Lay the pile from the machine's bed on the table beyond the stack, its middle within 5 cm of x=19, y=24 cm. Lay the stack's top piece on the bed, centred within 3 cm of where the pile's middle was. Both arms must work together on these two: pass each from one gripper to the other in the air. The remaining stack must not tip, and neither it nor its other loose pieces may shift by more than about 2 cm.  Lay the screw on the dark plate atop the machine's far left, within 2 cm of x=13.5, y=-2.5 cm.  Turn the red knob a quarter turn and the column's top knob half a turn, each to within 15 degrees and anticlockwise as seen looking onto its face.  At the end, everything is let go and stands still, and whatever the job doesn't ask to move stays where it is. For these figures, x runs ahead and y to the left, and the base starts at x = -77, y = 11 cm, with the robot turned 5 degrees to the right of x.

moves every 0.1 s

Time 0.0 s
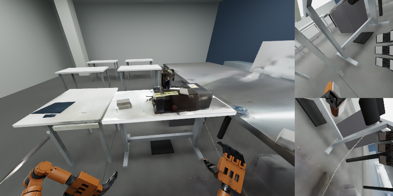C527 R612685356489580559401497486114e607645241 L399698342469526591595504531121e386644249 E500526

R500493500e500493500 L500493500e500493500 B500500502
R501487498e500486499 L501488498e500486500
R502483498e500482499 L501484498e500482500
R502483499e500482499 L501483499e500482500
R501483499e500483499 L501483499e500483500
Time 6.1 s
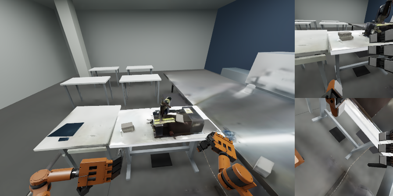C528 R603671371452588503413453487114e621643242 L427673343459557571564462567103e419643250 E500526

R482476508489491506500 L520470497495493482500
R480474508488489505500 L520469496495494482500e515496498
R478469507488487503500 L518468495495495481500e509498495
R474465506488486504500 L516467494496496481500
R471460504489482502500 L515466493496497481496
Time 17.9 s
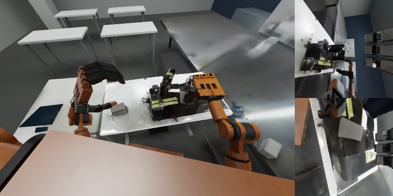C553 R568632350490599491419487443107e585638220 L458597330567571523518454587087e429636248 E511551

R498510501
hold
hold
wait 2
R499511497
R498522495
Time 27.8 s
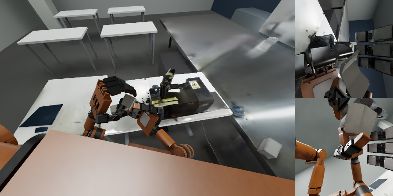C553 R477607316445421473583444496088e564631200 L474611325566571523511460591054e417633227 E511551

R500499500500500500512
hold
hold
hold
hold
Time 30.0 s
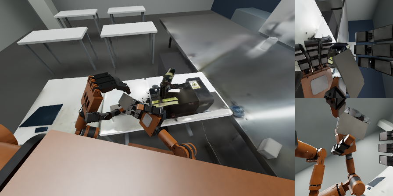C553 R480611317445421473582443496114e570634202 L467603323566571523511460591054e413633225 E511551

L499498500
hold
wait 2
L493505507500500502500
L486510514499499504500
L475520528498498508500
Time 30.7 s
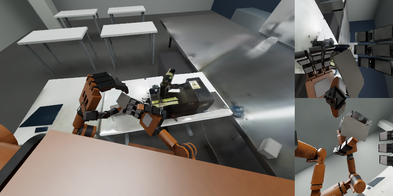C553 R481611317445421473582443496114e571635203 L462607327562575523512462592054e409635229 E511551

L466528539497498511500e480512534
L465532543496498512500e478511540
L467535545495498513500
R497498498503499497500e506503506 L472537545494500515500
R494496497506499494500e508504508 L476539545493500516500
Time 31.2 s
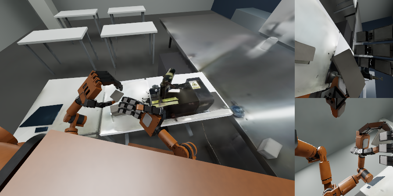C553 R480611317443423471581441496114e572635204 L445625351542589516518474595054e394639250 E511551

R491494494511498489500 L482542546492500516500
R488491492515497486500 L486544545492501516500
R488492493517498485493 L490547544493501516500
R489494493517498485493 L493548543493499516500
R491496494517498485500 L493547543494497515500
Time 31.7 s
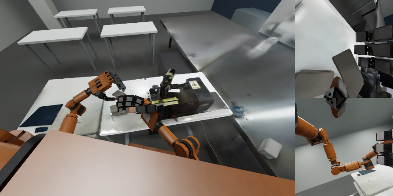C553 R474607313428452450564426480108e576637210 L439650374515599502521495598054e384636271 E511551

R493497495518498486500e517505521 L493549542494496515500
R495499495518498486494e520505523 L492548538495495513500
R496502496519498485493 L491548535497494511500e516494527
R499505497518498485500 L496540520499496506500e517497519
R501506499518499486500 L500533504
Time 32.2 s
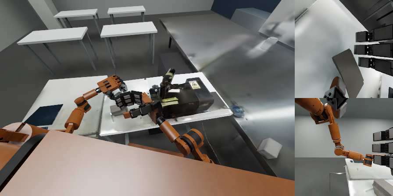C553 R472609310422492438544422455100e585639221 L435675391495600497513504599054e388633285 E511551

R503509500518500486493 L501522500
R505510501518500486493 L501514500
R507512503518501486500 L500506500499500500512
R509514504519502486495 L500501500499500500512
R510515505518503486493 L500499500500500500512
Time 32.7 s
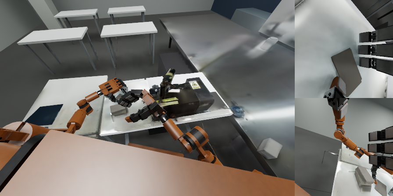C553 R475615311424534444523434429087e592640225 L435681390496600496513505599069e390632287 E511551

R512515506517504486500 L500499500500501500512
R513515507517505486500 L500498500500500500509
R514516508517505485500 L500496500501500500507
R514516508516506485500 L500489500
R515515509515508485500 L500483500
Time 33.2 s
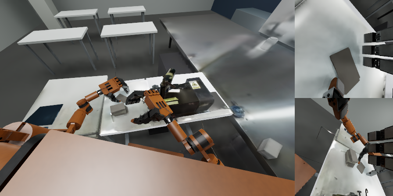C553 R482624315434568468499457410086e594640220 L436678390496600496514505599082e389633286 E511551

R514513509515508485500 L500473500
R514513510514508484500 L500463500
R514511509513509485500 L499478501
R513509509512509485500 L498496501
R508507505508506489500 L499500500
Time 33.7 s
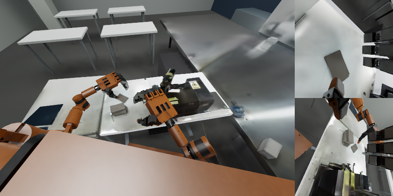C553 R490631320455589497475484405086e587640210 L436666391497600497514504599082e387633284 E511551

R505504504505504494500
R502501502502502497500
hold
hold
hold
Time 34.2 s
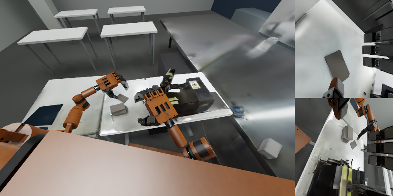C553 R490631321458591501472488405086e584639208 L436666391497600497514504599082e386633284 E511551

hold
L496496501504501501500
L493491502509502501500
L485485499517504502500
L477480497523505504500
L474482489525504505500
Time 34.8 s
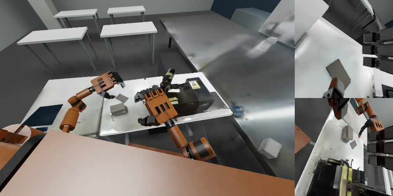C553 R490631321458591501472488405086e584639208 L428660390491596526520476595082e384634280 E511551

L472486484526502506500
L473491477525501508500
L474493473524501510500
L480499469523500512500
L486502466522500513500
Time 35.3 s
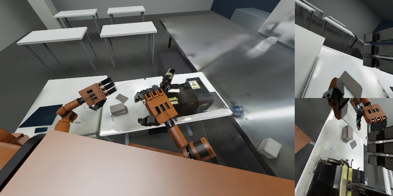C553 R490631321458591501472488405086e584639208 L414656378475569567530439574082e380637263 E511551

L494504467521500515500
L500506467520501517500
L508509468518502519500
L515510470517502520500e515499463
L513513480511501514500e514500477
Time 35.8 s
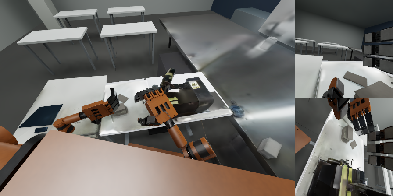C553 R490631321458591501472488405086e584639208 L418660362461531587554431549082e383637243 E511551

L509517489505501507500
L503512496502501503500
L501508499
L500503500
hold
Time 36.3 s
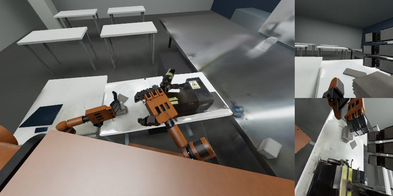C553 R490631321458591501472488405086e584639208 L419664360460526588557432546082e385637241 E511551

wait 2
L500504501
L499509501
L499509501
L500507500
L500505500
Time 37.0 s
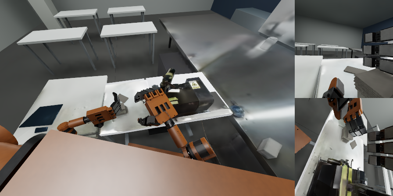C553 R490631321458591501472488405086e584639208 L419667360460526588557432546082e385637242 E511551

L500504500
hold
hold
L502500494
L504500489
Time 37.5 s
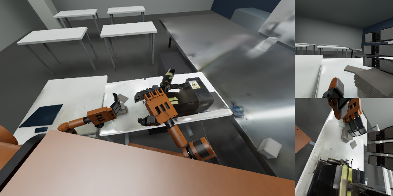C553 R490631321458591501472488405086e584639208 L419668360460525588557432546082e386637242 E511551

L505501485
L505500483
L505500484
L505501486
L503499492
